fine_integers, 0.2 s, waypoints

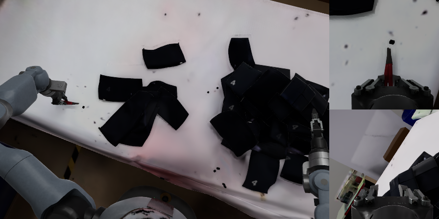R 634 -434 302, 95 11 -30, -20 -54 -82, 45. L 378 636 37, 6 -1 -100, -95 -29 -5, 18. Camera 131 -2 1228, 31 12 -94, 37 -93 0
63373,-43434,30173,-19042,9329,-13058,4498,37836,63551,3716,-25047,18490,-754,1838

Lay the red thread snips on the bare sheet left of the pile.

63372,-43429,30184,-19051,9332,-13051,4604,33114,69118,2138,-26020,16543,-577,664
